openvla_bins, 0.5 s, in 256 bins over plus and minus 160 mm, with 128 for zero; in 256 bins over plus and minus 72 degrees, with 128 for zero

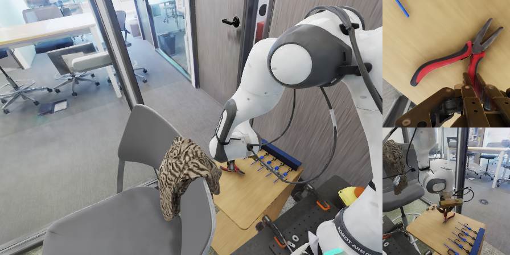R 190 205 924, 6 75 66, -8 66 -74, 10. Camera 840, -9 -74 -67

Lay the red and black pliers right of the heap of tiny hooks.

125 124 133 132 194 186 0
